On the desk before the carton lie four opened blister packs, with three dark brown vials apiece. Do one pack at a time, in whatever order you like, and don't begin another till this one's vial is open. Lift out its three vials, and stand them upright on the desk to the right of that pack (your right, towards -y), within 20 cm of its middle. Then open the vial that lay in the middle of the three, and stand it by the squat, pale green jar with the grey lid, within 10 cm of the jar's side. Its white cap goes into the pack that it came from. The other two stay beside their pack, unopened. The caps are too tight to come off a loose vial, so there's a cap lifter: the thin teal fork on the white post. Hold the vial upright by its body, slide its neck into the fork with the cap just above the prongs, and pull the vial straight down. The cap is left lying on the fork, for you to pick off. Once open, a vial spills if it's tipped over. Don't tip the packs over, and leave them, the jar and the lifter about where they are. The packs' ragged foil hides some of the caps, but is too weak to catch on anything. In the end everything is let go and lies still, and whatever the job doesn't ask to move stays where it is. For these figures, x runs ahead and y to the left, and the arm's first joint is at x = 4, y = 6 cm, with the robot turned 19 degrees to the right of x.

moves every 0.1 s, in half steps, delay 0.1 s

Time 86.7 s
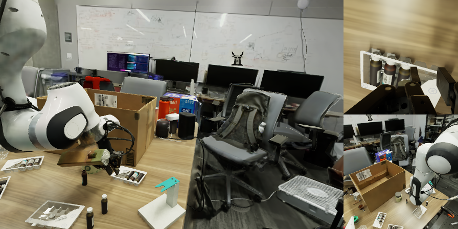C516 R451601388531591529405527516021e405453322

R530506543513510485500
R526506538511508486500
R521504534510506488500
R520500530510506488500
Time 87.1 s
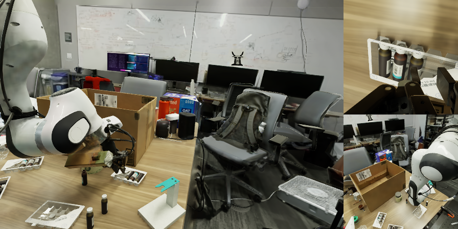C516 R455603393536587532407531521021e402459325

R520498526509506491500
R518498522508506489500
R516496523509504491500
R513496521507504492500
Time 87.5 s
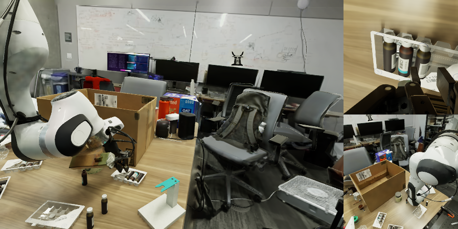C516 R458603396539585535409533524021e400462327

R508496516505504493500
R505494511504502494500
R504492507504502494500
R503492505502502495500
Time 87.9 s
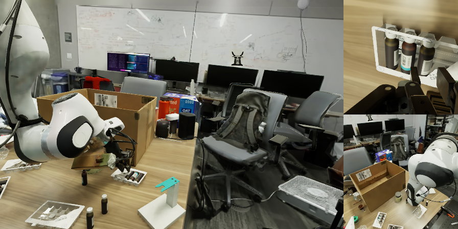C516 R459604398541584536409533526021e399464328

R503492505
R500494504
hold
hold
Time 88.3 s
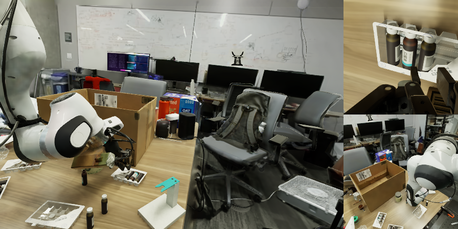C516 R459603399543583536410534527021e397465328

hold
R504500498
hold
hold
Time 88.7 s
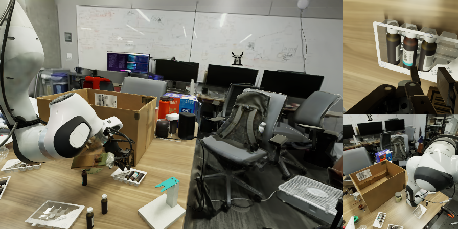C516 R459603399543582536410535527021e396466328

hold
hold
R503516501
R506528504
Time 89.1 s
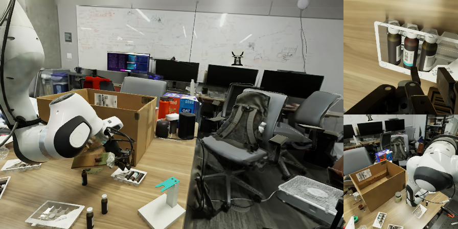C516 R459603399544582536410536527021e396466328

R507530505
R507534505
R504534507
R501528506
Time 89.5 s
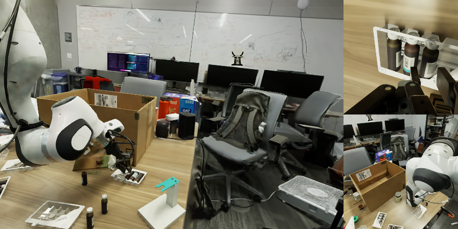C516 R460606399544583535411536526021e396468329

R499520507
R498512505
R498508505
R498506505
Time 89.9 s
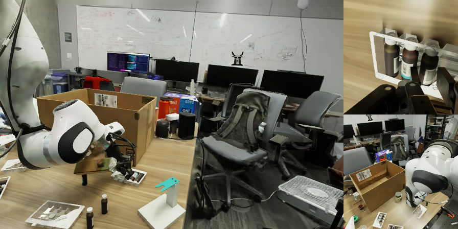C516 R460608399544583535411537526021e396470330

R497506504
R497504504
R499502503
hold
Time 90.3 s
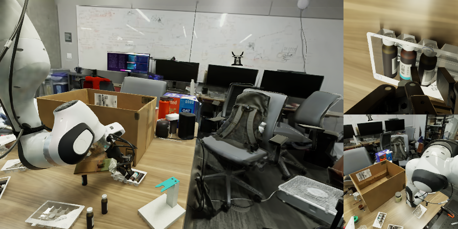C516 R460609399543583535410536526021e397470331

R499506503
R499510503
R499514503
R499516503
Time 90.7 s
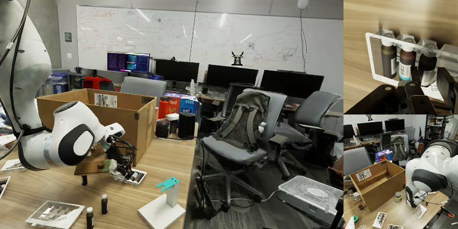C516 R460609399543583536410535526021e398471331

R498518501
R498518501
R500514500
R501508502
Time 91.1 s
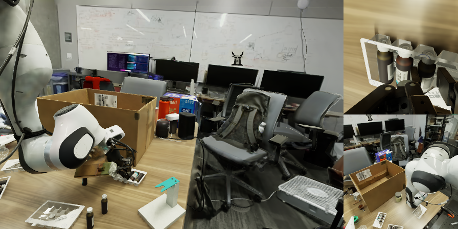C516 R460612399543583536410535526021e398473332

R500506500
R499506498
R499506498
R499506498
R499506498
R499506498
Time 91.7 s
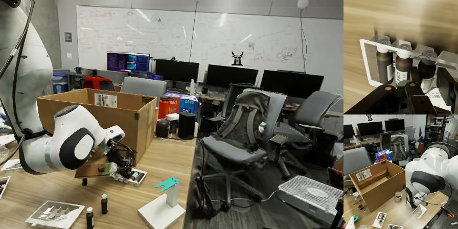C516 R460612400543583536410535527021e398473332

R498506496
R498506496
R498506496
R498506496500498500478
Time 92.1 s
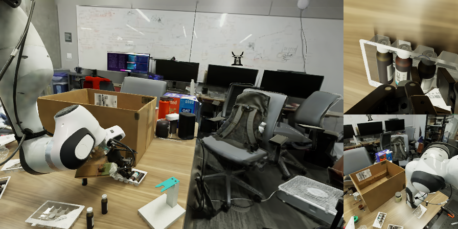C516 R460612400543583536410535527021e398473333

R498508496500498500478
R498506496500498500481
R500506496498500501482
R493486490498500501482
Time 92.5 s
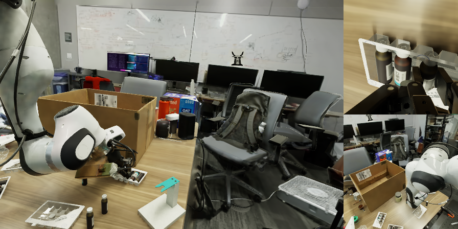C516 R460612400543582537410535526017e398473333

R487466484498500501482
R487450484
R487432484
R492424484495508507490
R496422482490514516490
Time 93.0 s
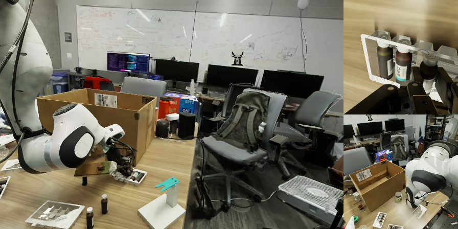C516 R460609400543582538410535527017e399471331

R502430481485524528490
R504438480485530537490
R509444482484534544490
R511450486485534546490
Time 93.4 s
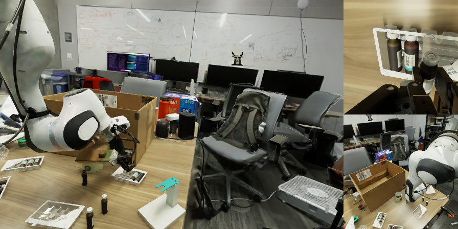C516 R461603399537589528410527535017e403461327

R511456490486536547490
R508458494486534547490
R506464495486536547490
R504466498488536547490
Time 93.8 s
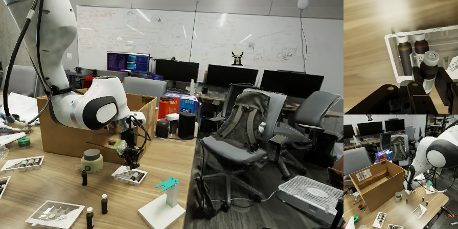C516 R466599398522597515414512549017e416453323

R502470499488536547490
R501474502488536547490
R501476502488536547490
R504478504488538547490
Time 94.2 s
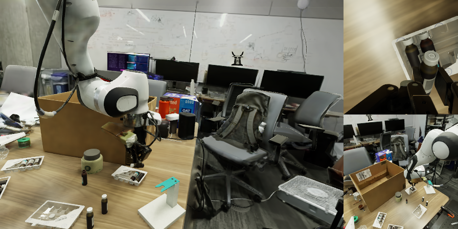C516 R470597397503600505423499564017e427451321

R505480506488538547490
R507486510488538547490
R506492513488536547490
R508496516488536548490
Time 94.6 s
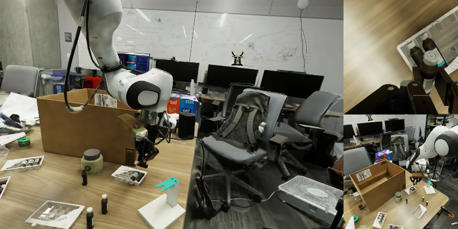C516 R474594395483598499438490578017e435453321

R507500519488536548490
R508500521488538548490
R509500522488538547490
R508500525488536547490
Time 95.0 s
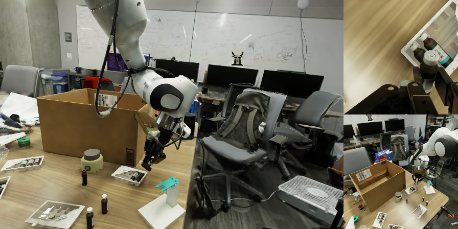C516 R479594394462592497456485589017e444459322

R507500528488536547490
R507500528488536548490
R506500530488536548490
R506500530488536548490
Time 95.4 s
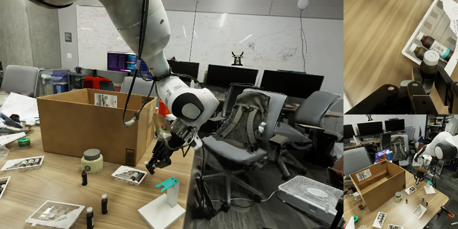C516 R482596394443582499477485596017e455468324

R506502530488536548490
R506502530488536547490
R504504531489536546490
R503502532489536546490
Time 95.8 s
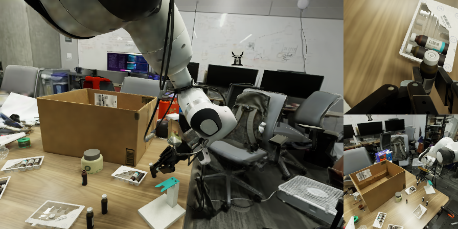C516 R486598393427569505498490599017e465480323

R501502533490536547490
R501502533488536548490
R497508530493526535490
R495512530498516523490
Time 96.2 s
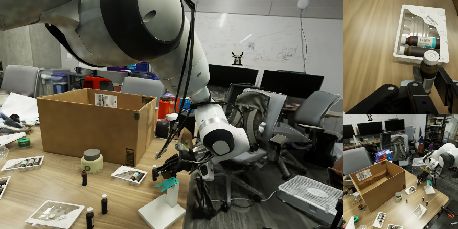C516 R488602394417554516518499598017e473491320

R488504530502506513490
R482496531503502510490
R482492531502500508490
R485492528503500505490
